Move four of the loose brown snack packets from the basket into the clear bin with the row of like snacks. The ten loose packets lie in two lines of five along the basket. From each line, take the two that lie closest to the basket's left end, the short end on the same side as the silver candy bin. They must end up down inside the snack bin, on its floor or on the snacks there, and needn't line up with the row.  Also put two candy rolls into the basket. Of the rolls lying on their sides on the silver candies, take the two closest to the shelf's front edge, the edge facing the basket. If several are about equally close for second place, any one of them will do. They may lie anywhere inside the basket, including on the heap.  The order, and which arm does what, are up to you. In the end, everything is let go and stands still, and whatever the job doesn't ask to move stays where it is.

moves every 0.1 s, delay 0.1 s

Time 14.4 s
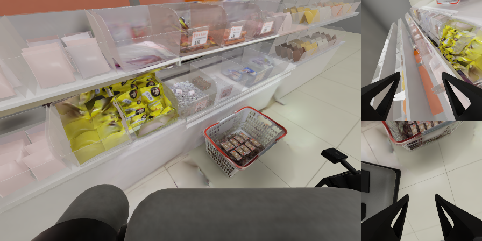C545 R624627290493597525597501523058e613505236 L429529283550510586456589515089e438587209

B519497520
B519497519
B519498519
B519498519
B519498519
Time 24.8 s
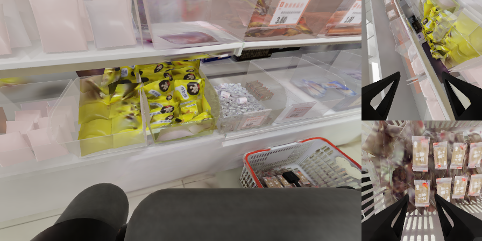C546 R618675289496598520598500517058e618544258 L428531283551510585456589515089e437589210

R500512498
R499508500
R498504499
R500502499500500500485
R500502500500500500485
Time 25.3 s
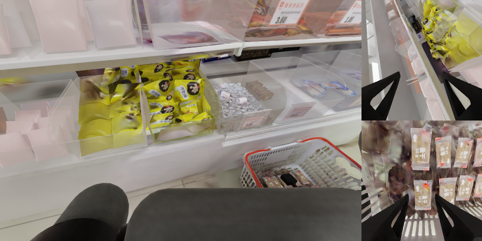C546 R617678288496598519599500517054e618547259 L428531283551510585456589515089e437589210

R500504500500500500483
R500506500500500500491
R499506499500500500484
R499505499500500500489
R498503499500500500493
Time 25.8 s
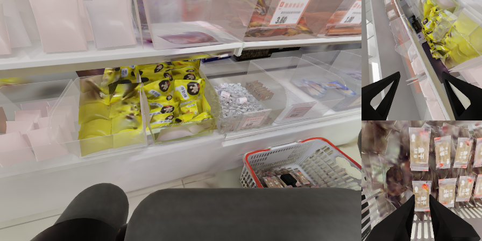C546 R618679288497598520599500517029e617548259 L428531283551510585456589515089e437589210

R498502499499500500493
R498499499499500500493
R498497499
R501493499
R500490500
R500493500
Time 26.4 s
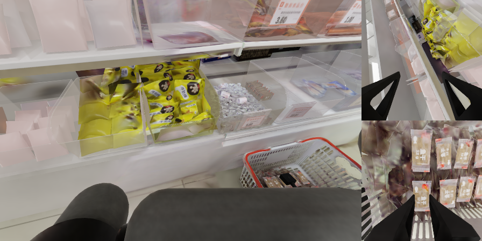C546 R617679289497598520599500517029e617548259 L428531283551510585456589515089e437589210

R505497498
R505499498
R504499498
R503499498
R503499498
R503500499
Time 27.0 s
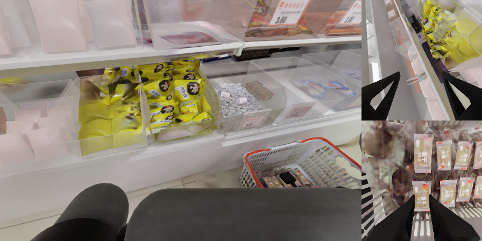C546 R616677289496598520599501517029e618546258 L428531283551510585456589515089e437589210

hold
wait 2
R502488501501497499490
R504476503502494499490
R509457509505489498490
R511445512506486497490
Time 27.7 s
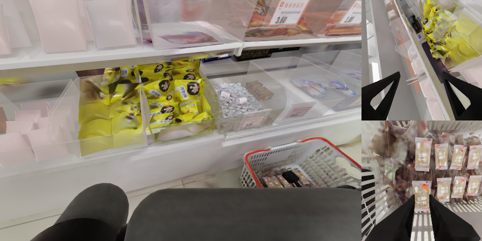C546 R617670289496598521597499522029e618540256 L428531283551510585456589515089e437589210

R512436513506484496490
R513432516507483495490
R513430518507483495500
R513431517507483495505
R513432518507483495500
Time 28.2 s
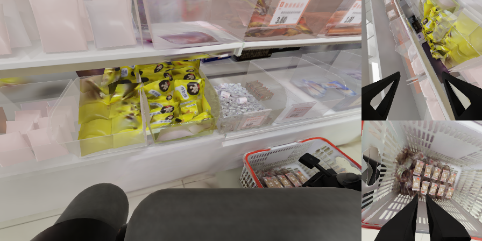C546 R622638296495595530587489549018e616516243 L428531283551510585456589515089e437589210

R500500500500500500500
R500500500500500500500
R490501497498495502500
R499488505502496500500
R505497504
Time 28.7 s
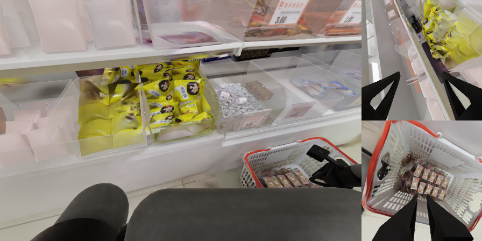C546 R622628298493595532582487556020e613509235 L428531283551510585456589515089e437589209

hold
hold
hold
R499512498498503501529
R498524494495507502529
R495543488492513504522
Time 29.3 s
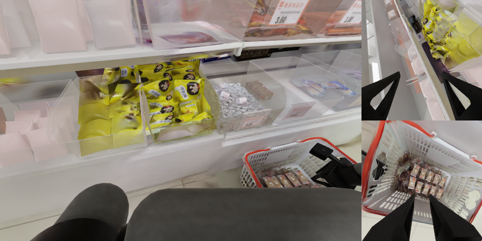C546 R624629297495595532583487554039e614511237 L428531283551510585456589515089e437589209

R489557486490515506508
R490568486490513505506
R491571491493509504500
R491565495496504503500
R490556497
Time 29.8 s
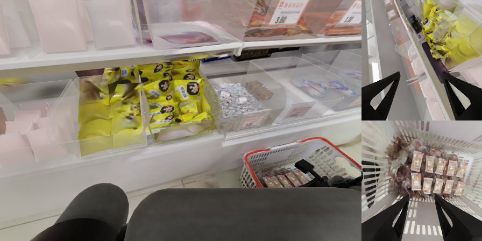C546 R624657292495598520593497536056e618528252 L428531283551510585456589515089e437589210

R492539500
R493526500
R496513500
R497506501
R497503501
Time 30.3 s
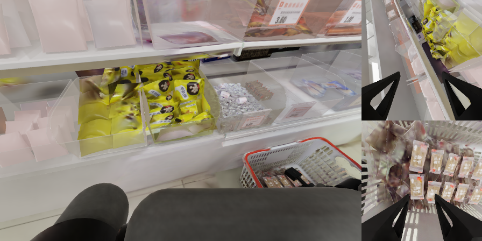C546 R622670291494598519593499536056e618540258 L428531283551510585456589515089e437589210

R497503501
R497503501
R497503501
R497502501
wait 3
R493503501502500501500
R487506501503500502500
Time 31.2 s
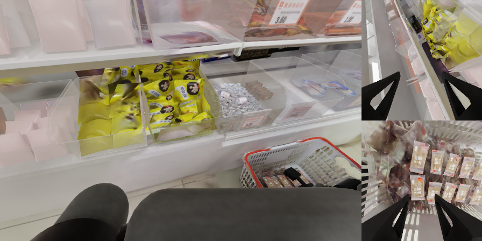C546 R622671292494598520593499536056e618541258 L428531283551510585456589515089e437589210

R489509499
R492511499
R497511500
R500511500
R501511499
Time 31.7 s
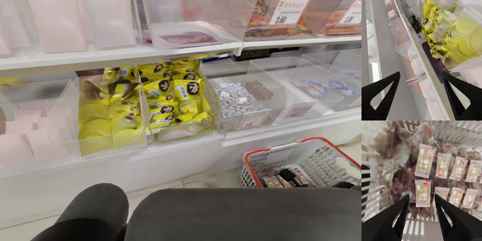C546 R618675293492597522593500536056e618545259 L428531283551510585456589515089e437589210

R499511499
R499508500
R499505499
R500503500500499500487
R501502500500499500487
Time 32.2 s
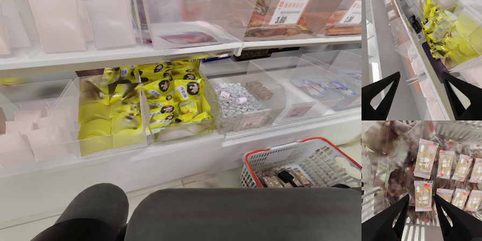C546 R618678292492597522593500536053e617548260 L428531283551510585456589515089e437589210

R501503500500500500483
R500505499500500500491
R499505499500499501484
R499505499500499501489
R499504498500499500493
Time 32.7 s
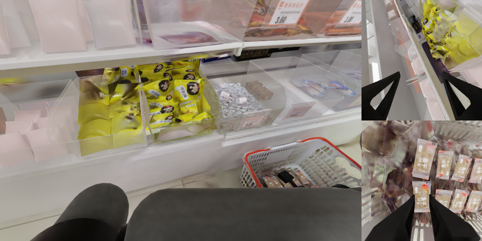C546 R619679293492597522594499535029e617549260 L428531283551510585456589515089e437589210

R499502498500499500493
R498499498499499500493
R498497498
R501493499
R500490500
